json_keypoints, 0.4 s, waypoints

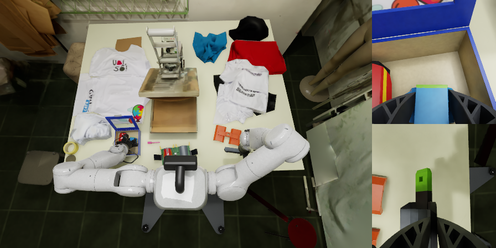R 189 -360 163, -13 -5 -99, -99 3 13, 6. L 296 384 44, 57 -5 -82, -8 -100 0, 42. Camera -15 -31 1343, 32 2 -95, 2 -100 -1
{"right": {"points": [204.3, -353.9, 281.7, 201.8, -360.4, 161.2, 176.1, -359.5, 164.5]}, "left": {"points": [227.5, 389.4, 142.2, 293.0, 352.9, 43.5, 298.2, 414.7, 43.6]}}

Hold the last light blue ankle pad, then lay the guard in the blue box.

{"right": {"points": [204.2, -353.9, 281.4, 198.8, -360.2, 161.2, 178.9, -359.5, 163.8]}, "left": {"points": [227.6, 390.2, 142.4, 295.0, 373.8, 43.9, 296.8, 393.8, 43.9]}}
